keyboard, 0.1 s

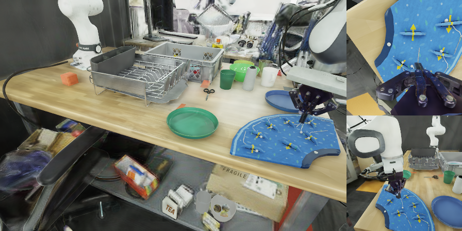R 415 333 510, 3 100 3, -65 0 76, 1. Camera 414, 1 54 84, 100 -2 0

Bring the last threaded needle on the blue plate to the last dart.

> a3 f7 s2 x1
